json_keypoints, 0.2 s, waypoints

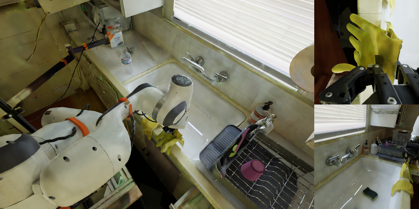R 354 -200 296, 0 0 -100, 100 3 0, 21. Camera 60 -463 1006, 36 50 -79, 81 -59 0
{"arm": {"points": [354.3, -199.8, 415.8, 333.6, -200.6, 295.9, 374.6, -199.4, 295.8]}}

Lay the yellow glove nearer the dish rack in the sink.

{"arm": {"points": [386.5, -203.8, 460.5, 376.9, -203.8, 340.5, 396.9, -203.3, 340.5]}}
